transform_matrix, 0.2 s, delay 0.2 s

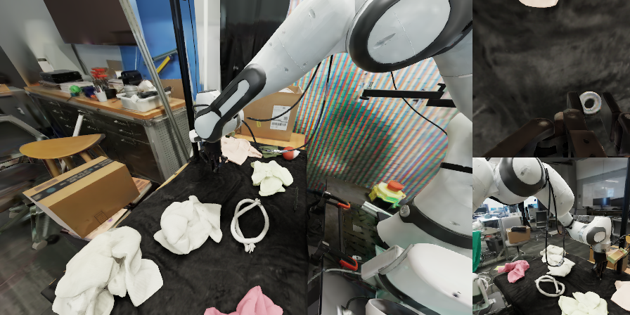R 688 34 30, -2 1 -100, -99 -11 2, 16. Camera 330 459 481, 41 -71 -57, -86 -52 3
matrix: 0.112 -0.993 -0.024 0.688 -0.994 -0.113 0.014 0.034 -0.017 0.022 -1.000 0.030; gripper: 0.016

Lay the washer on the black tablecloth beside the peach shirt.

matrix: 0.094 -0.996 0.000 0.696 -0.996 -0.094 -0.004 0.033 0.004 0.000 -1.000 0.014; gripper: 0.032
